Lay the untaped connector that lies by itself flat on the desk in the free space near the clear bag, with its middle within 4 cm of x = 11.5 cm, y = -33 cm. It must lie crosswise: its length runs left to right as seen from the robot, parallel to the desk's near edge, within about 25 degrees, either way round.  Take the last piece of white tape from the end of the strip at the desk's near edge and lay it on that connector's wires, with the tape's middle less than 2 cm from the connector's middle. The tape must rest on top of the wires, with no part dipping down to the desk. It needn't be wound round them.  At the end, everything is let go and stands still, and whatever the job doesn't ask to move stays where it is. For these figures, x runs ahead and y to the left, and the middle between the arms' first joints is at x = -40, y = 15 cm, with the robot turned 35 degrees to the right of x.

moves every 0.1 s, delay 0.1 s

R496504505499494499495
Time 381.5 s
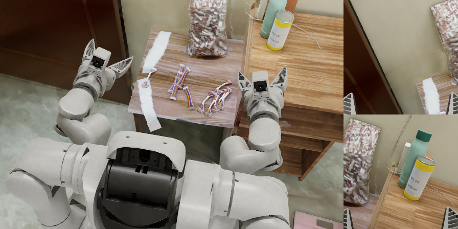C558 R565713419518536592595469493119e519739295 L451714441516536592591530472119e427743320

R492509509498489498495
R488512514496483496489e521506512
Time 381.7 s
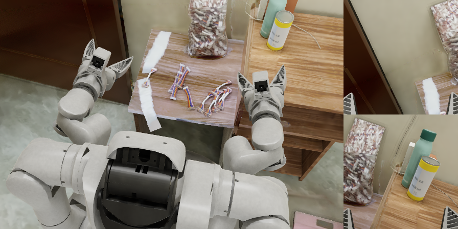C558 R564714420513536592595469499115e521740296 L451714441516536592591530472119e427743320

R485516516495479495492e546510514
R483517516495478495489e571508510
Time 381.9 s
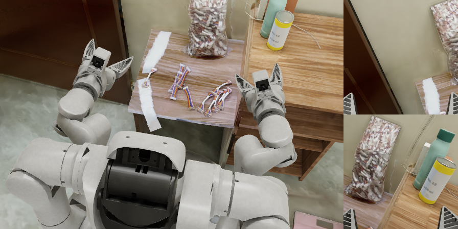C558 R561717423501539592594468513107e529741298 L451714441516536592591530472119e427743320

R484519514493478495492
R486519511490479497488
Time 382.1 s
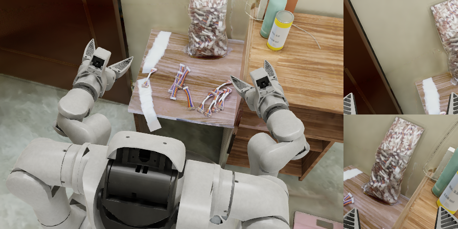C558 R556721426486543589589467530099e543743301 L451714441516536592591530472119e427743320

R485515510488479499492
R490509508485483502491e588467538
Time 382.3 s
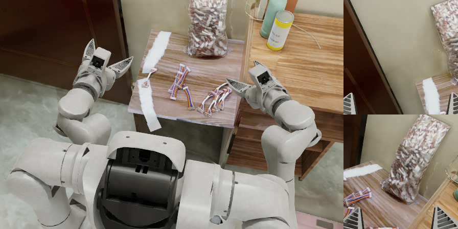C558 R551726428472550582583470547090e559740305 L451714441516536592591530472119e427743320

R494504508482486505494
R500499510479489506492
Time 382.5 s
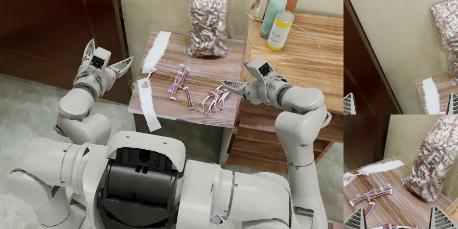C558 R547729428459558570577480561084e575734313 L451714441516536592591530472119e427743320

R498496511477490508495
R501494513478493505493
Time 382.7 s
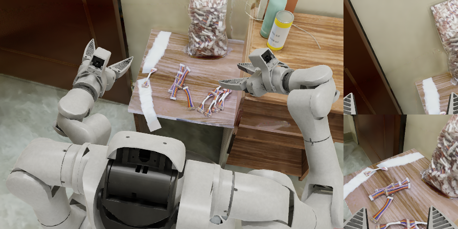C558 R543731429449566554571497571079e587724324 L451714441516536592591530472119e427743320

R501493514480495503495
R498496516483498500493
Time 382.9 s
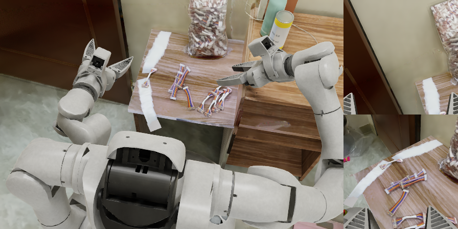C558 R541733429443573538566513574074e594712334 L451714441516536592591530472119e427743320

R497500519486500497495
R497507519488502492493e513436535
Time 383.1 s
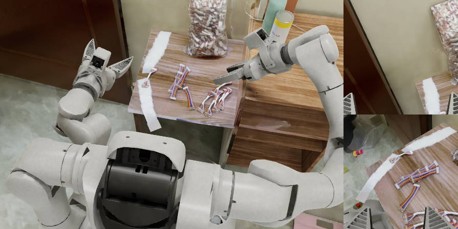C558 R538736430441577525563524574069e598701341 L451714441516536592591530472119e427743320

R495505523492504490495e505440535
R493506524496505488493
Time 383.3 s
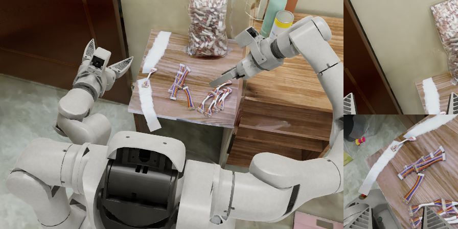C558 R535742431446583516565529570064e600691348 L451714441516536592591530472119e427743320

R489505525498505487495
R484512518496506487492
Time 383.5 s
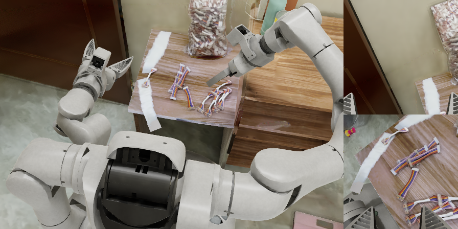C558 R533746434454588514570526566059e598682355 L451714441516536592591530472119e427743320

R483512519495507486494
R481518517492509486490e458470542
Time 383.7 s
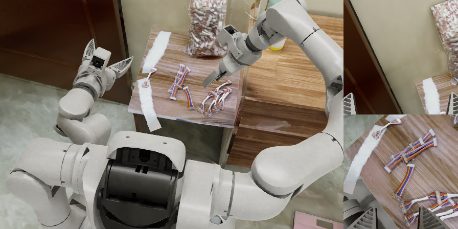C558 R531750436461591513574523563054e596677360 L451714441516536592591530472119e427743320

R479518520491511486493
R477521523494514488493
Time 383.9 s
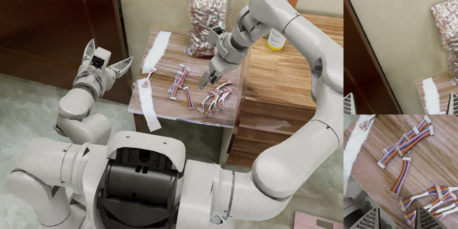C558 R527757438474596506582519553045e585671370 L451714441516536592591530472119e427743320

R476527520496516489495
R481530520499517489500e457497518
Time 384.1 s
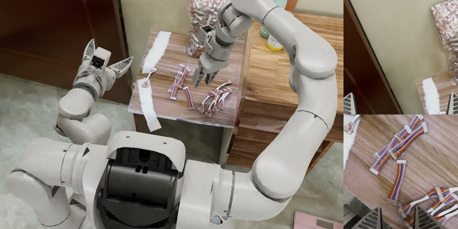C558 R523762441483598504589514543041e574669377 L451714441516536592591530472119e427743320

R482528521501516490500e462499513
R485518522503512492500
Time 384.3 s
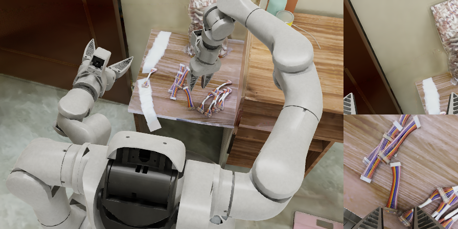C558 R520769444491600504595507531039e566670380 L451714441516536592591530472119e427743320

R487516515503509494500
R493511506501504497500
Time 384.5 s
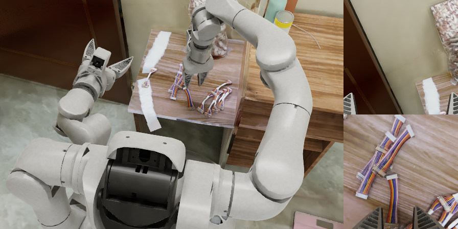C558 R517772449497600507597502523039e560670381 L451714441516536592591530472119e427743320

R497505501
R500502499
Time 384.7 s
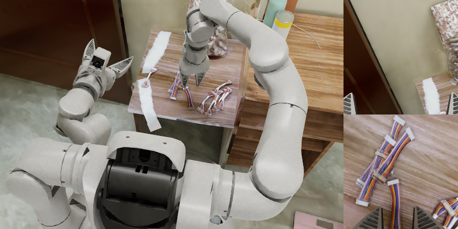C558 R516774450498600508598500521039e558672382 L451714441516536592591530472119e427743320

R501502498
R501502499
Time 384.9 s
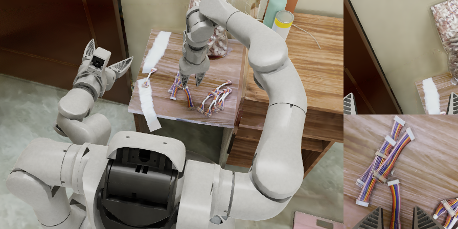C558 R515774450498600508598500521039e557672382 L451714441516536592591530472119e427743320

R501501499
hold
hold
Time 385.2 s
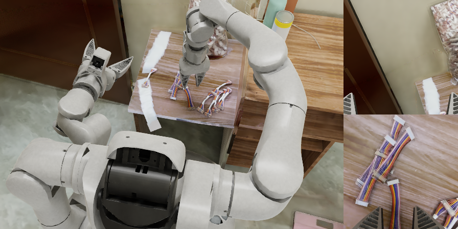C558 R516774450498600507598500521039e557672382 L451714441516536592591530472119e427743320

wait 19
R500509491498500499495
R501517483496500499495
R499522482496500499495
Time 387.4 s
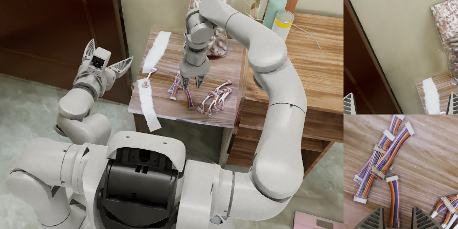C558 R516776447499600505598500521035e557673381 L451714441516536592591530472119e427743320

R499523483496500499500
R498521489497500500500
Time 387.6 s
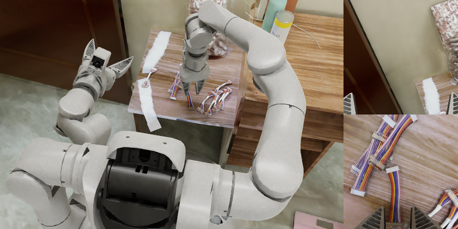C558 R516781443500600502598499521032e557675381 L451714441516536592591530472119e427743320

R498518494
R500515497
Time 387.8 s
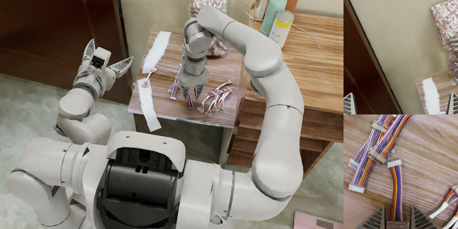C558 R516784441500600501598500521032e556677381 L451714441516536592591530472119e427743320

R499512500e494502501
R499508501e494499501
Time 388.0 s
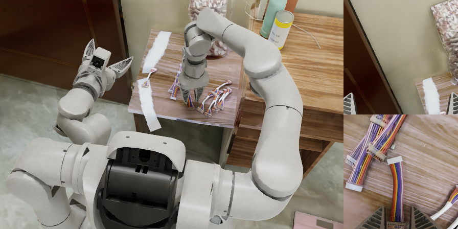C558 R517788440500600500598500522032e556678381 L451714441516536592591530472119e427743320

R497502504
R498502504
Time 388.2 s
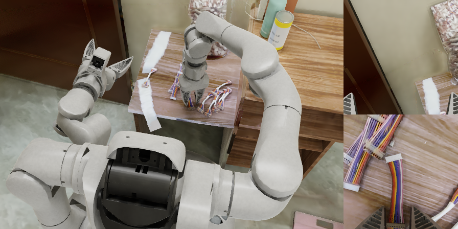C558 R516789440500600500598500522032e556678381 L451714441516536592591530472119e427743320

R499502503
R499503502
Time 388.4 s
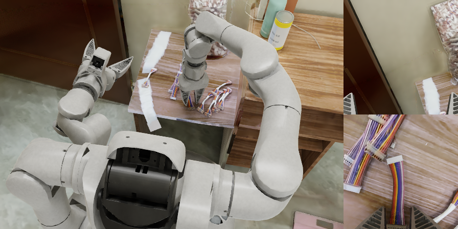C558 R516789440500600500598500521032e555678381 L451714441516536592591530472119e427743320

R499503502
R500503502
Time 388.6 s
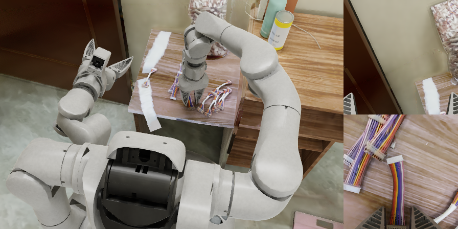C558 R516789440500600500598500521032e555679381 L451714441516536592591530472119e427743320

R500503502
R500503502e495498501
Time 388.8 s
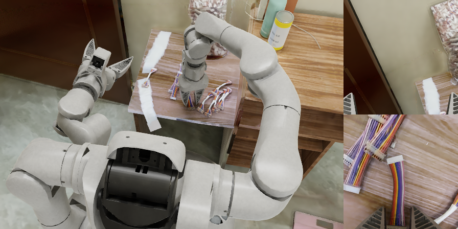C558 R516790440500600500598500522032e555679381 L451714441516536592591530472119e427743320

R500503503e494498501
R498501504
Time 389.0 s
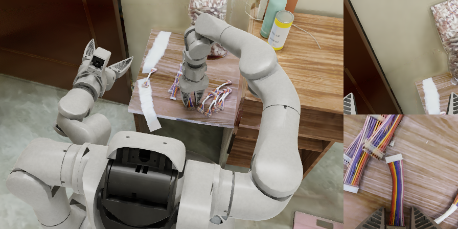C558 R516791440500600500598500522031e555678381 L451714441516536592591530472119e427743320

R498502503
R498502503
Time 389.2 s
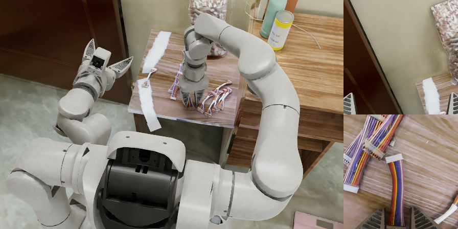C558 R516791440500600500598500522031e555678381 L451714441516536592591530472119e427743320

R498502504
R498502504
R498502504
R498502504
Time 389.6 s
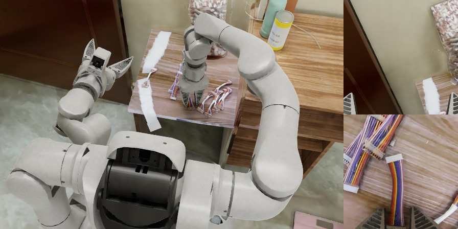C558 R516791440501600499598500522031e555678381 L451714441516536592591530472119e427743320

R498502503
R498502503
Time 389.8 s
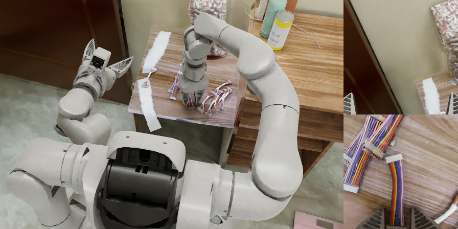C558 R516791440501600499598500522031e555678381 L451714441516536592591530472119e427743320

R498502504
R499502504
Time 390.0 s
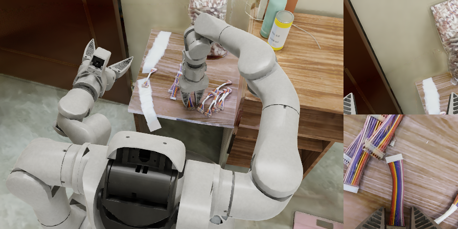C558 R516791440500600500598500522031e555678381 L451714441516536592591530472119e427743320

R498502503
R498502503
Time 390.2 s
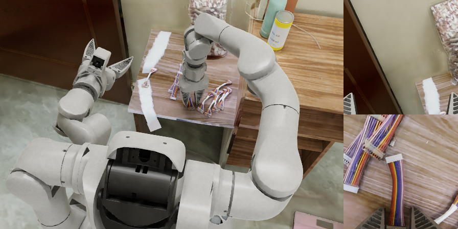C558 R516791440500600500598500522031e555678381 L451714441516536592591530472119e427743320

R499502504
R498502504
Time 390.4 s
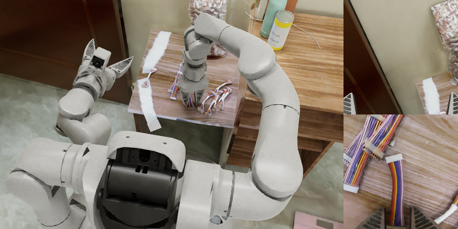C558 R516791440500600500598500522031e555678381 L451714441516536592591530472119e427743320

R498502503
R498502503
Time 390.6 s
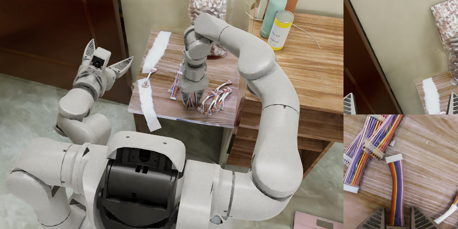C558 R516791440500600499598500522031e555678381 L451714441516536592591530472119e427743320

R499502504
R499502504
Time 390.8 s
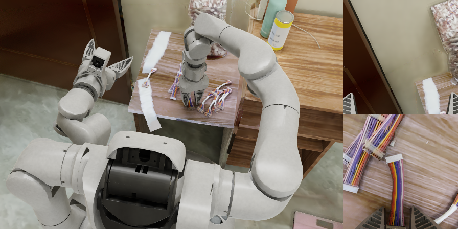C558 R516791440500600500598500522031e555678381 L451714441516536592591530472119e427743320

R498502503
R498502503
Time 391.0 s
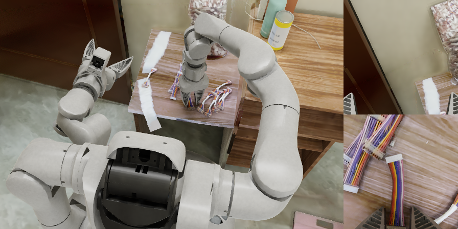C558 R516791440500600499598500522031e555678381 L451714441516536592591530472119e427743320

R499502503
R499502504
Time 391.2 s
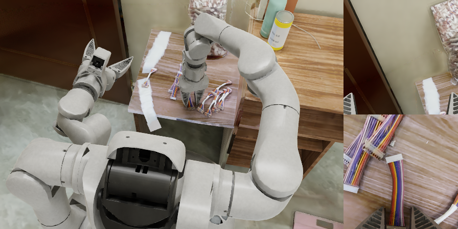C558 R516791440500600500598500522031e555678381 L451714441516536592591530472119e427743320

R498502504e495501501
R498502503
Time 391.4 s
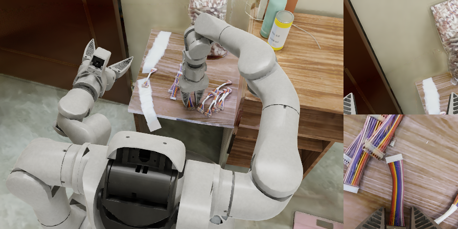C558 R516791440500600500598500522031e555678381 L451714441516536592591530472119e427743320

R498502503
R499502504
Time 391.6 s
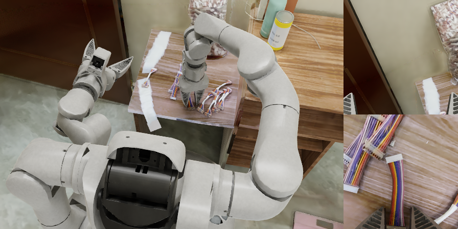C558 R516791440500600500598500522031e555678381 L451714441516536592591530472119e427743320

R499502504
R498502503
R498501503
R499501503500500500475
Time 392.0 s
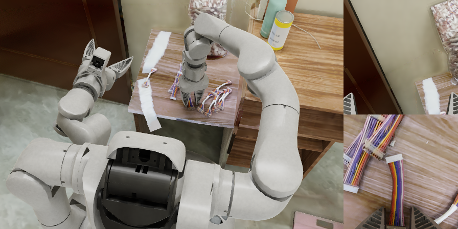C558 R516791440500600500598500522031e554678381 L451714441516536592591530472119e427743320

R499501503500500500475
R499502501500500500490
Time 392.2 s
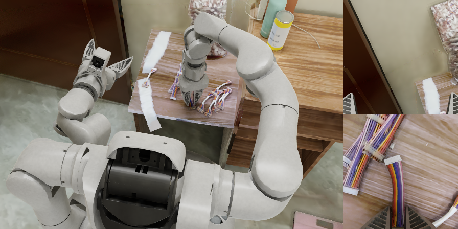C558 R516791441500600500598500521017e554678381 L451714441516536592591530472119e427743320

R499501501500500500490
R500501501501500500490
